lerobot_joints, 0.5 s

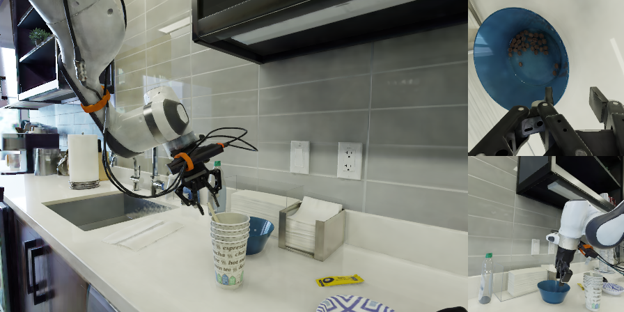R joints -1 4 16 -128 -32 146 -22, 590 120 131, 35 -19 -92, -81 42 -40, 40. Camera 83 -418 341, 75 66 -9, 66 -75 1
{"j1.pos": -1.2, "j2.pos": 4.1, "j3.pos": 16.3, "j4.pos": -128.2, "j5.pos": -32.0, "j6.pos": 146.2, "j7.pos": -21.8, "grip.pos": 48}

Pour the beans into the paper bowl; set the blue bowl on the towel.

{"j1.pos": -1.5, "j2.pos": 7.3, "j3.pos": 15.7, "j4.pos": -128.1, "j5.pos": -35.7, "j6.pos": 148.3, "j7.pos": -16.6, "grip.pos": 47}
